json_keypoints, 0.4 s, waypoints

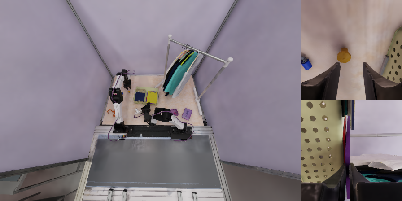R 266 40 89, 99 12 2, -2 0 100, 6. L 491 291 68, 22 -6 -97, -3 -100 6, 36. Camera -164 -15 962, 47 3 -88, 1 -100 -3
{"right": {"points": [147.4, 26.2, 86.2, 266.7, 40.3, 75.7, 266.3, 40.3, 101.4]}, "left": {"points": [464.0, 298.4, 184.7, 490.0, 262.8, 69.6, 491.4, 319.0, 66.3]}}

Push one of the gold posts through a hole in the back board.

{"right": {"points": [147.4, 23.0, 88.9, 266.6, 38.1, 81.1, 266.2, 38.3, 101.1]}, "left": {"points": [462.4, 302.3, 171.1, 481.8, 273.2, 52.9, 481.8, 329.0, 52.4]}}
